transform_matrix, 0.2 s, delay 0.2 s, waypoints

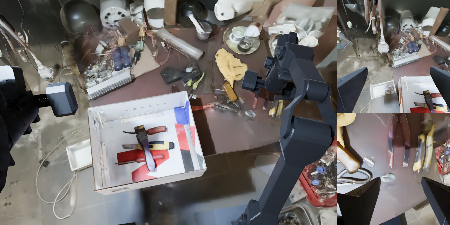R 400 -405 102, 3 -9 -100, -45 -89 7, 57. L 355 222 391, 78 -1 -63, 1 -100 3, 86. Camera 67 -21 866, 39 -5 -92, -14 -99 0
right matrix: 0.894 -0.448 0.026 0.400 -0.444 -0.892 -0.089 -0.405 0.063 0.068 -0.996 0.102; gripper: 0.057
left matrix: 0.630 0.011 0.776 0.355 0.028 -1.000 -0.009 0.222 0.776 0.028 -0.630 0.391; gripper: 0.086

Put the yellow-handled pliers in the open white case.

right matrix: 0.879 -0.478 -0.002 0.410 -0.477 -0.877 -0.063 -0.479 0.029 0.057 -0.998 0.070
left matrix: 0.628 0.010 0.778 0.355 0.027 -1.000 -0.009 0.222 0.778 0.027 -0.628 0.392
